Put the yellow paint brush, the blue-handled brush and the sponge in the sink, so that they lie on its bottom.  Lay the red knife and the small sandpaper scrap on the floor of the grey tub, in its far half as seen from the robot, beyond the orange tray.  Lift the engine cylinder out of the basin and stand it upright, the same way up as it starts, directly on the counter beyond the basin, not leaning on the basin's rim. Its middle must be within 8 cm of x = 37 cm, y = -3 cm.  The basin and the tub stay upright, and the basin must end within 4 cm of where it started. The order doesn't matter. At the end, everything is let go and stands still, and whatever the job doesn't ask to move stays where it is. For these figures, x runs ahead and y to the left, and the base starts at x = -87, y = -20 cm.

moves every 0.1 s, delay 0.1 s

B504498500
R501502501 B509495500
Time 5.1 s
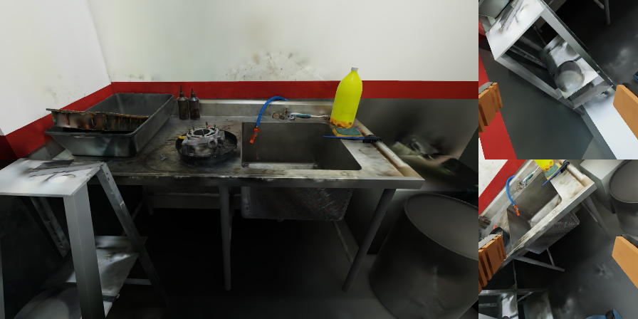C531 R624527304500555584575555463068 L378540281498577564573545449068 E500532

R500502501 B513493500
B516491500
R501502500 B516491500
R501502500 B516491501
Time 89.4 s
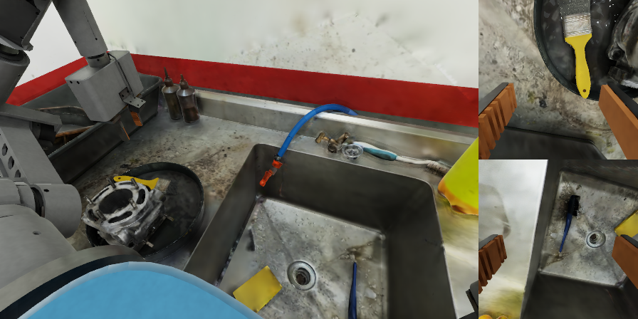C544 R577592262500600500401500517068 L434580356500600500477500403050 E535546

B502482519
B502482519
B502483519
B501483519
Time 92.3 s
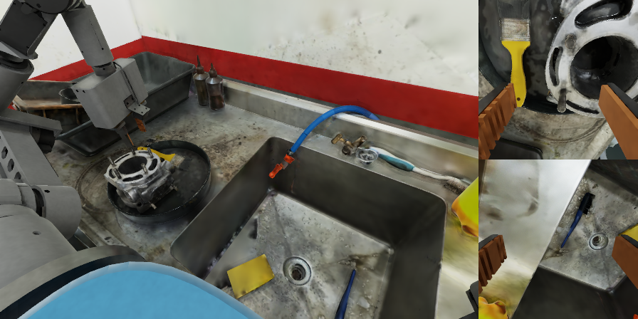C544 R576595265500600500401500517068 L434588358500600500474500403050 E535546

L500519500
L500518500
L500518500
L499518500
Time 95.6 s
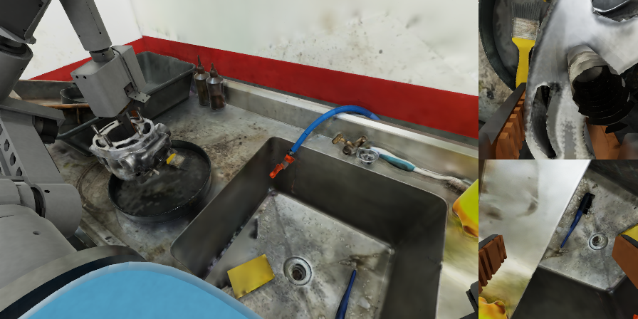C544 R575595265500600500401500517068 L436580360500600500488500401028 E535546

L514500514500471500490
L513500514500472500490
L513499514500471500490
L513499514500471500490
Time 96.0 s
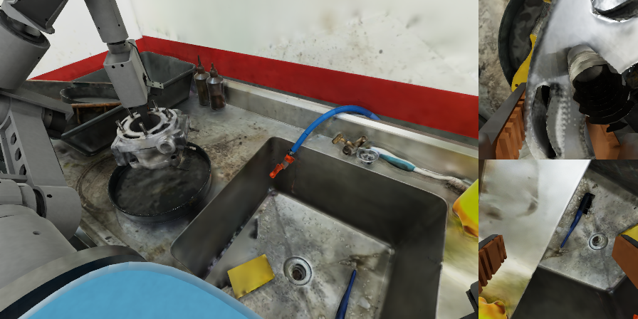C544 R575595265500600500401500517068 L442580366500600500534500406028 E535546

L513500514500472500490
L514500514500471500490
L514499514501471500490
L513499515501472500490
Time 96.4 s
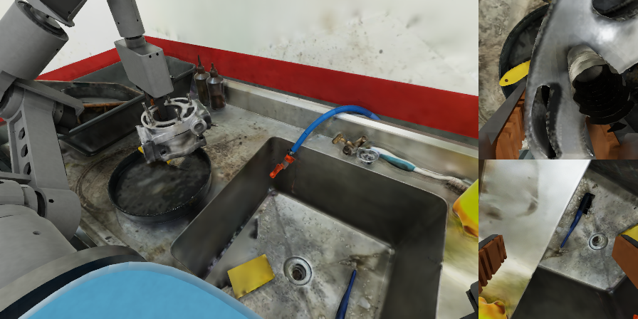C544 R575595265500600500401500517068 L448580373500600500576500436028 E535546

L513500515500471500490
L514500514500471500490
L514499514500472500490
L513499514500471500490
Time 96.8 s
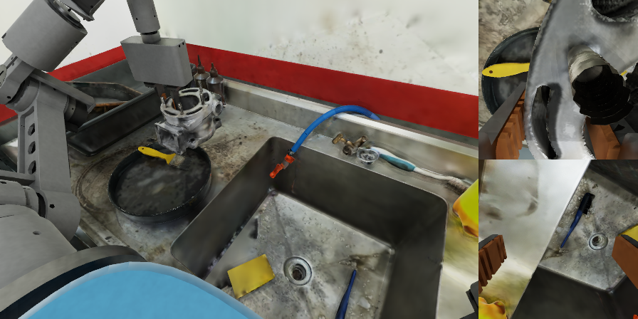C544 R575595265500600500401500517068 L453580379500600500596500471028 E535546

L513499514501471499490
L514499514501471499490
L514499514500471500490
L514499514500472500490
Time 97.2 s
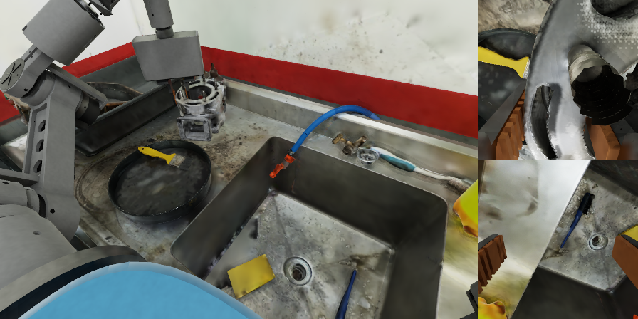C544 R575596265500600500401500517068 L460580386500600500597500523028 E536546

L514499514500472500490
L513499514500471500490
L514499514501471500490
L514499514501471500490
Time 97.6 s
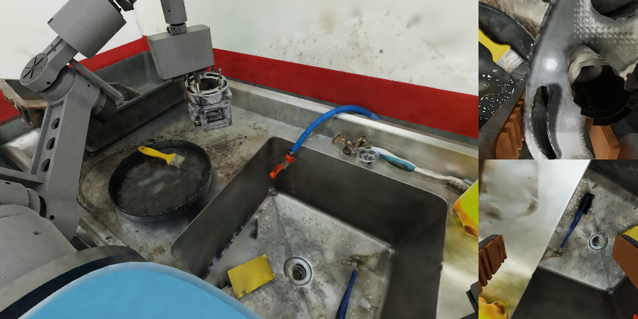C544 R575596265500600500401500517068 L465580391500600499580500560028 E536546

L510513511500479500490
L507527507500486500490
L503532503500493500490
L500533501
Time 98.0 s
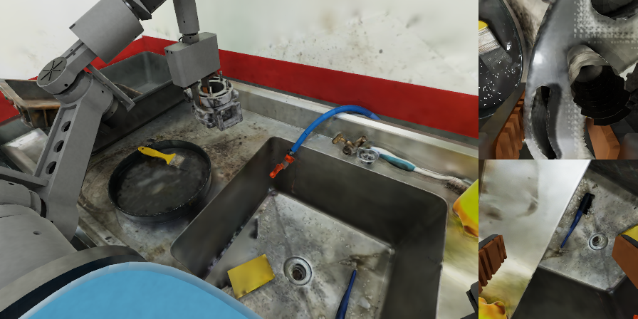C544 R575596265500600500401500517068 L469590395500600499559501581028 E536546

L499528500
L499522501
L499518501
L500515500
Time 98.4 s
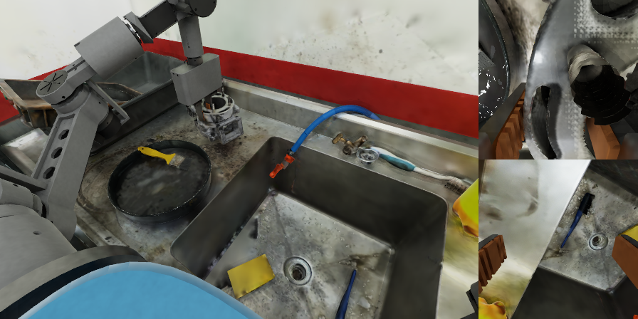C544 R575596265500600500401500517068 L469601395500600499559501581028 E536546

L500511500
L500507501
L500505501
L500505500
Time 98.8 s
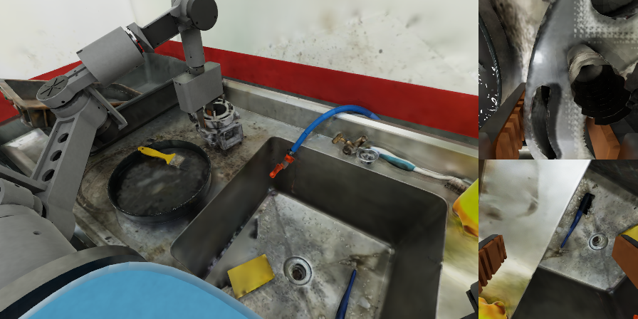C544 R575596265500600500401500517068 L469605395500600499559501581028 E536546

L499502500
L499500501
hold
hold
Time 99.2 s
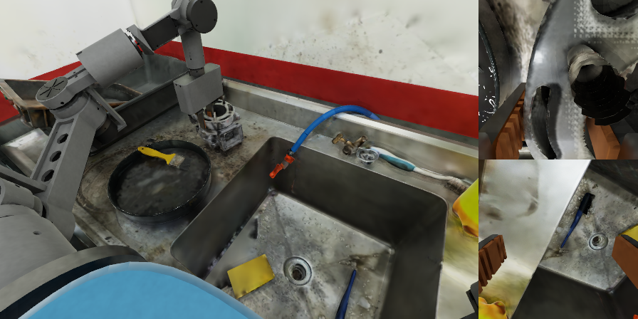C544 R575596265500600500401500517068 L469606395500600500559500581028 E536546

L500499500501500500521
L500499500501500500521
L500499500500500500510
hold
hold
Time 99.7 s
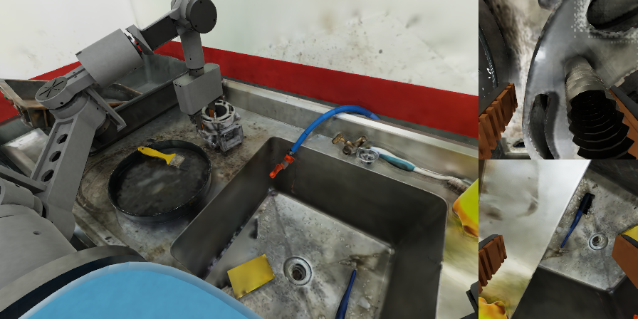C544 R575596265500600500401500517068 L469606396500600500559500581049 E536546

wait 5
L500486500
L500472501
L500460501
L500452500500500499500
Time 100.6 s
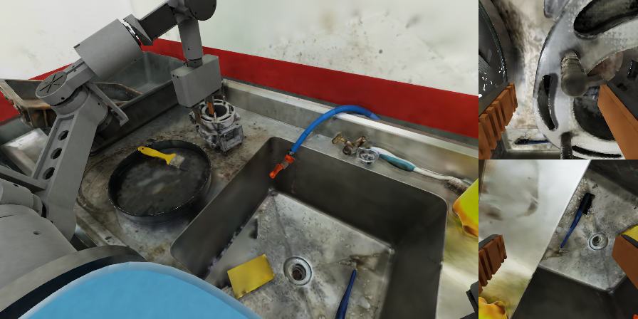C544 R575595265500600500401500517068 L469598396500600500559500581049 E536546

L488457493501496498500
L475464485501493499500
L459486478500490500495
L450506472500487500495
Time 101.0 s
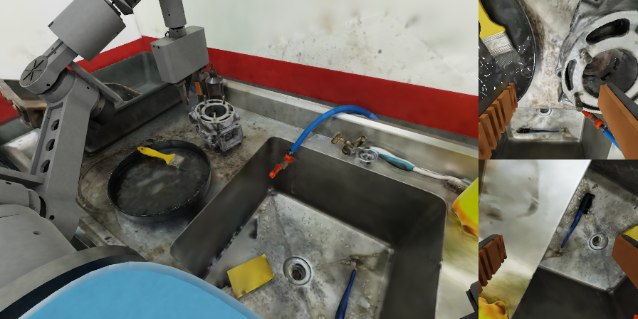C544 R575595265500600500401500517068 L461582391501600501552499585048 E536546

L449521473500487499500
L452530475500487499500
L461529479499489500500
L469525484499491500500
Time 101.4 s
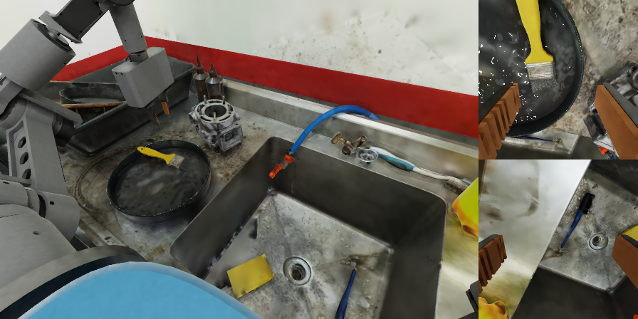C544 R575595265500600500401500517068 L441591380501600501534499594045 E535546

L481516490500494500500
L491508495500497500500
L496503498
L499501500
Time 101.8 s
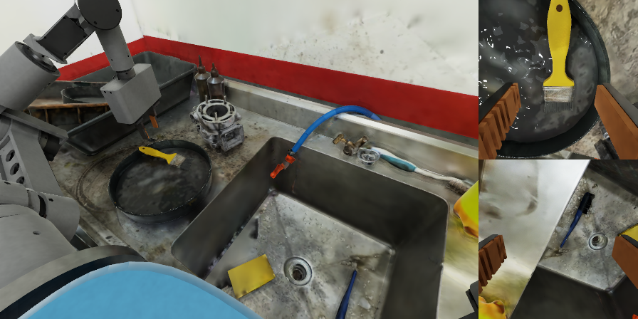C544 R575595265500600500401500517068 L434597376501600500527500596045 E535546

hold
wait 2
L502511500
L504521500
L504529500500499500500
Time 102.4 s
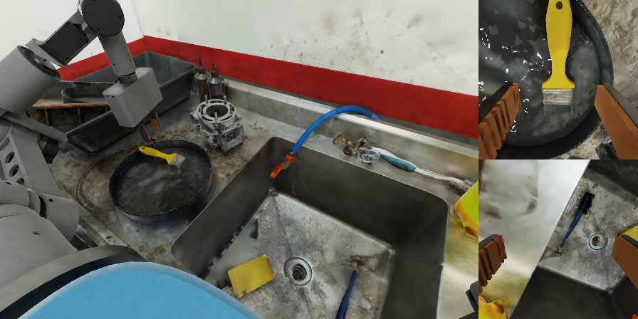C544 R575595265500600500401500517068 L435600376501600500527500596045 E535546

L504534500
L502529499
L500521499
L499517500
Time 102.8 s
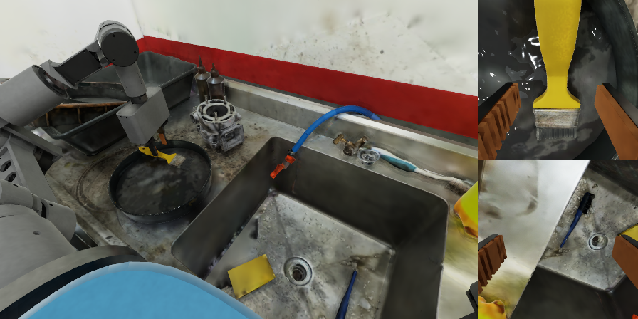C544 R575595265500600500401500517068 L436613376501600500527499596045 E535546

L499516500
L500514500
L500513500
L500510500
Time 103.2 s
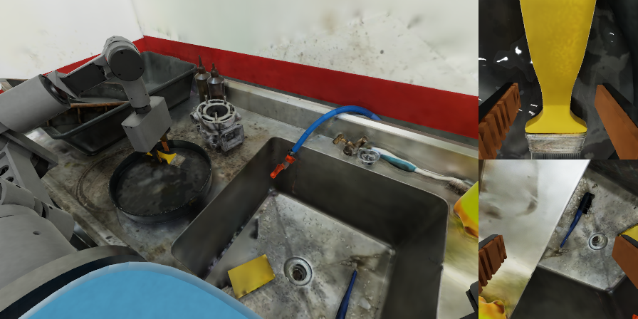C544 R575595265500600500401500517068 L436620376501600500526500597045 E536546

L500508500
L500504500500500501460
L500501500500500501460
L500500500500500500482
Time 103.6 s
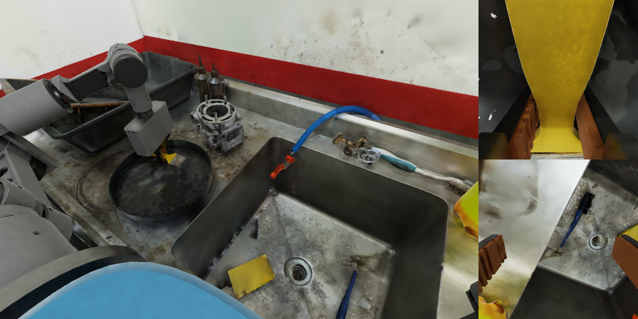C544 R575595265500600500401500517068 L436622376500600500526500596019 E536546

L500499500500500500482
L500500500500500500482
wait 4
L500494500
L500489500
L500490500
L500493500
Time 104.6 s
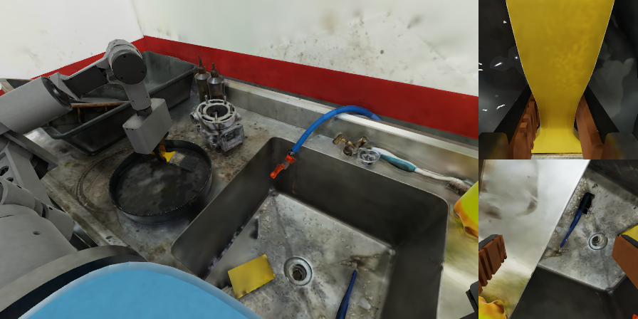C544 R575595265500600500401500517068 L435620376500600500526500597019 E536546

L500496500
hold
hold
hold
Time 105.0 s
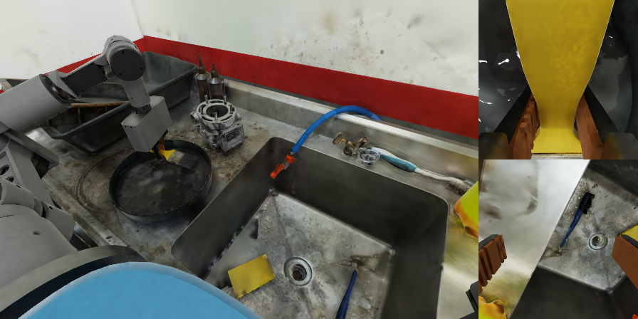C544 R575595265500600500401500517068 L435619376500600500526500597019 E536546

L502487500
L504474499
L521468492499505500490
L537467486499509500490
L547477481499512502490
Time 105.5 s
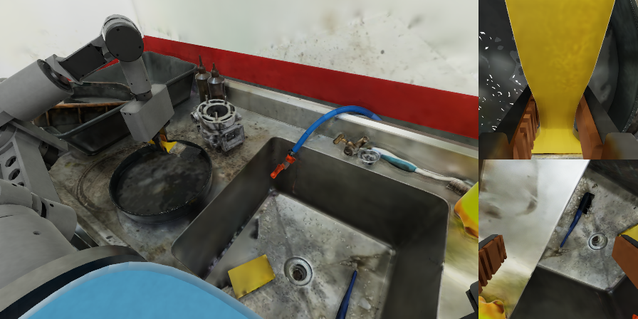C544 R575595265500600500401500517068 L442608374500600499530501595019 E536546

L554487478499514503490
L556497478499515502490
L556505478498514503490
L555513478498514503490
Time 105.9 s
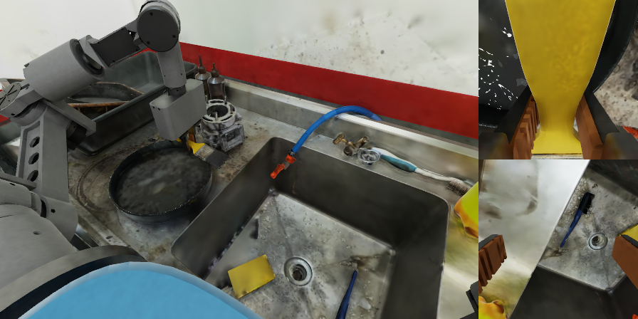C544 R575595265500600500401500517068 L468604364495600497551505586019 E536546

L554519478498514503490
L551525479498513503490
L550530480498514503490
L547534481499513502490
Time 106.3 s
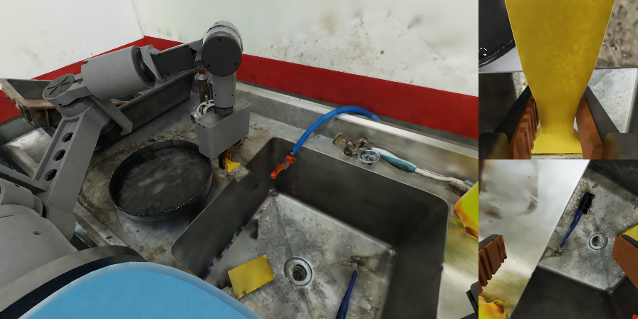C544 R575595265500600500401500517068 L487613356491599495565509575019 E536546

L545536481499512502490
L543539481498512502490
L542541481498512502490
L539544483499512501490
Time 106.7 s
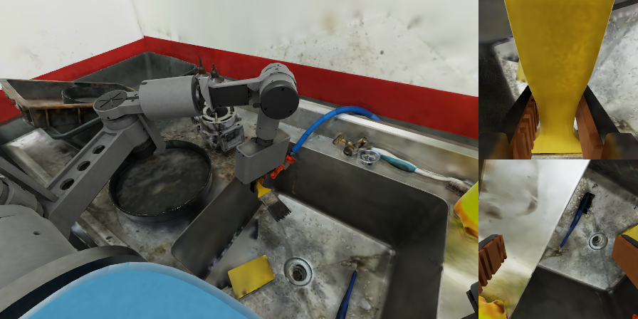C544 R575595265500600500401500517068 L509631347487599495579514560019 E536546

L536546483499512501490
L533549483498512500490
L531551482499512499490
L527552483500511499490
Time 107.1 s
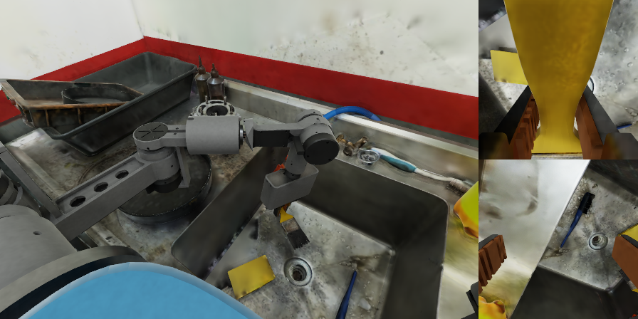C544 R575595265500600500401500517068 L522650341487599496588514546019 E536546

L524554483499512498490
L518555483500512496490
L513556482500511494490
L507550486500509494490
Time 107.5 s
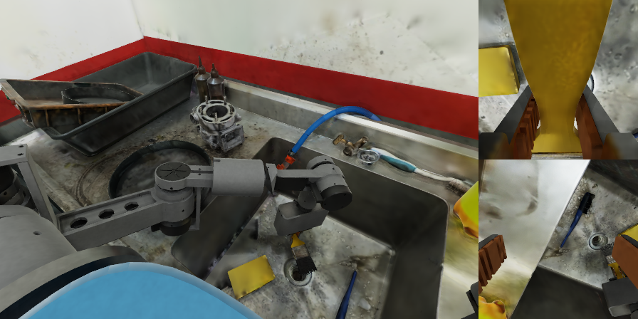C544 R575595265500600500401500517068 L532674334491600498595509529019 E536546

L503544489501507495490
L500536492501506496490
L499528494501505497490
L500520495500504497490
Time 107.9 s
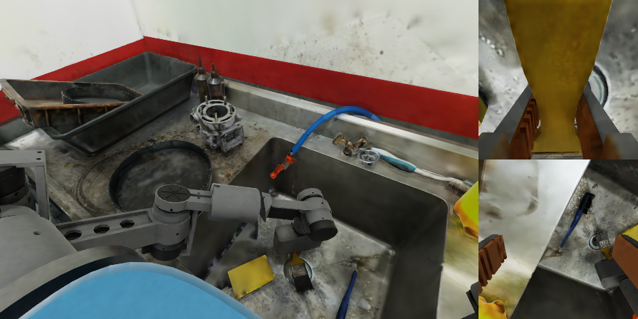C544 R575595265500600500401500517068 L533692330498600499598502518019 E536546

L499514497
L500507499
hold
hold
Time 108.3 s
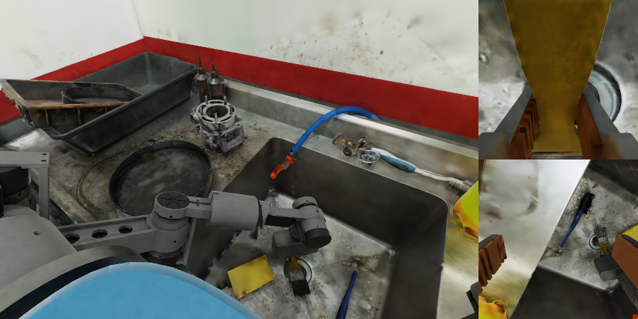C544 R575595265500600500401500517068 L533697329500600499599500516019 E536546

hold
hold
L500500500500501500518
L500500500500501500518
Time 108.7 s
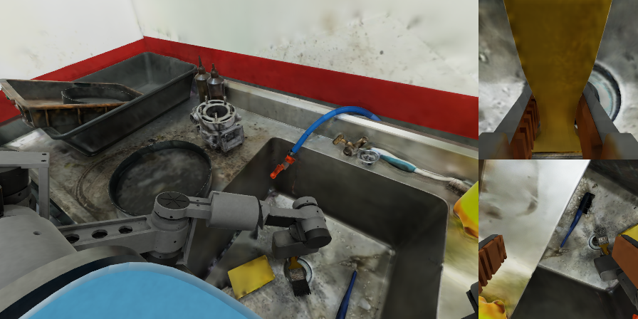C544 R575595265500600500401500517068 L533697329500600499599500516024 E536546

L500500500500500500506
hold
hold
hold
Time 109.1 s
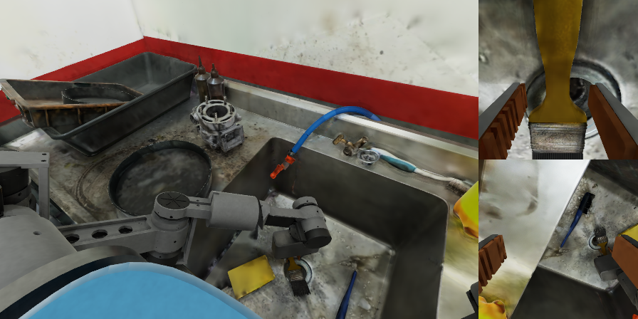C544 R575595265500600500401500517068 L533697329500600499599500515037 E536546

L502487498
L505475497500500502500
L507461498500500503500
L510448495500501504500
L506444496500501504500
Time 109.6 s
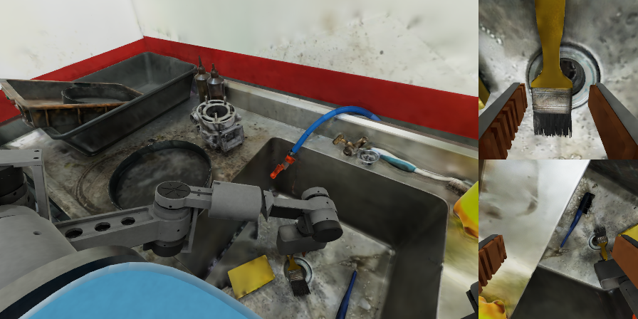C544 R575595265500600500401500517068 L535683328497600499599503515037 E536546

L505442495500500503500
L500442496
L496442494
L491443496500501498500
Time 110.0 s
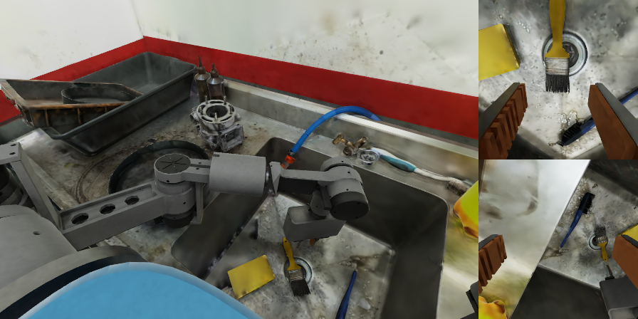C544 R575595265500600500401500517068 L536658325493600499599507515037 E536546

L488443495
L485444495501500497500
L484444495501500496500
L486452497501501497521
